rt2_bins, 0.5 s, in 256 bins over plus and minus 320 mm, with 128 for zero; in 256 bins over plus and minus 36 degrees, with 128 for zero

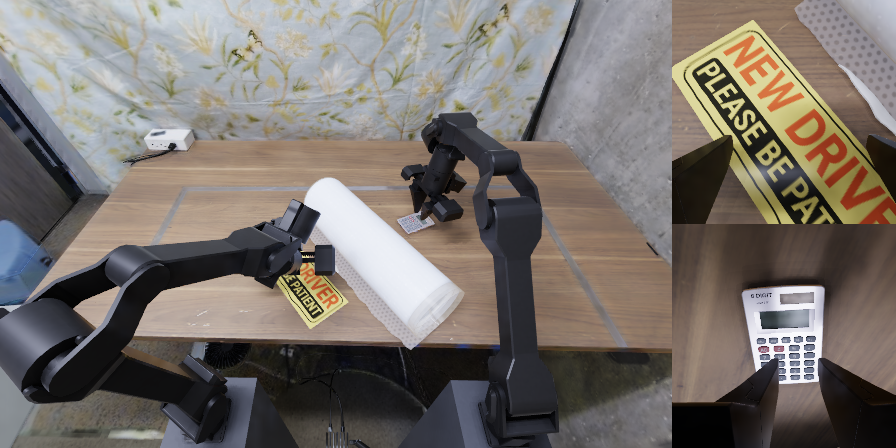R 458 -181 47, -4 15 -99, -92 -38 -2, 24. L 299 128 50, 57 0 -82, 1 -100 1, 86. Camera -121 20 623, 68 2 -73, 2 -100 -1

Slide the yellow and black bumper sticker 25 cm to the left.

0 129 127 127 128 128 129 1 129 128 123 128 127 129 54
